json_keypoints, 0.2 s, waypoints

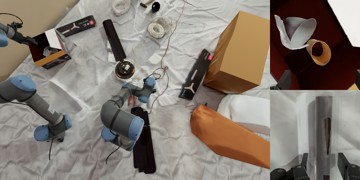R 354 -565 23, 0 0 -100, 5 -100 0, 44. L 722 411 283, 15 -26 -95, -9 -96 25, 88. Camera -15 -449 1318, 30 0 -95, -1 -100 0
{"right": {"points": [354.6, -564.8, 142.5, 352.3, -533.3, 22.5, 355.7, -597.1, 22.6]}, "left": {"points": [704.4, 442.9, 397.9, 717.1, 359.6, 297.0, 727.2, 463.3, 270.0]}}

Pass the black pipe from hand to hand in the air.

{"right": {"points": [354.7, -564.8, 137.2, 353.5, -553.4, 17.1, 354.7, -577.0, 17.2]}, "left": {"points": [704.4, 442.9, 397.8, 717.1, 359.6, 296.8, 727.2, 463.3, 269.9]}}
